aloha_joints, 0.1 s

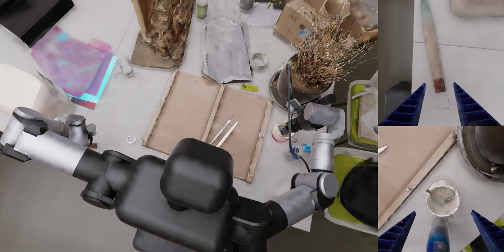R joints -56 -55 32 -61 -70 84 -126, 476 -366 144, 14 13 -98, 70 -71 0, 102. L joints 7 108 -53 -120 42 36 -65, 95 538 73, -4 33 -94, 99 12 0, 50. Camera 15 -22 1318, 25 8 -96, 33 -94 0
[0.122, 1.888, -0.929, -2.093, 0.733, 0.625, -1.131, 0.49, -0.975, -0.960, 0.566, -1.057, -1.226, 1.459, -2.197, 0.99]

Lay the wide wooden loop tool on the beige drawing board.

[0.133, 1.884, -0.940, -2.039, 0.761, 0.586, -1.124, 0.49, -0.975, -0.960, 0.566, -1.057, -1.226, 1.459, -2.197, 1.00]
